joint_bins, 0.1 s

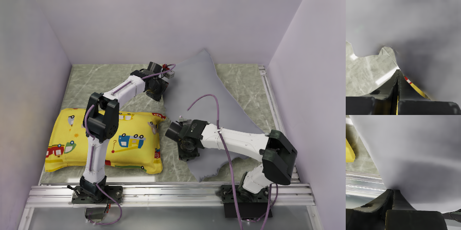R joints 62 89 64 -56 8 55, 127 -57 103, 19 7 -98, 12 -99 -5, 0. L joints -27 125 102 -37 7 8, 447 60 79, 38 -33 -86, -60 -80 5, 0. Camera -175 6 965, 51 -1 -86, -1 -100 1

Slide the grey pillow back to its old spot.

127 125 126 128 129 128 0 127 126 126 129 127 127 0
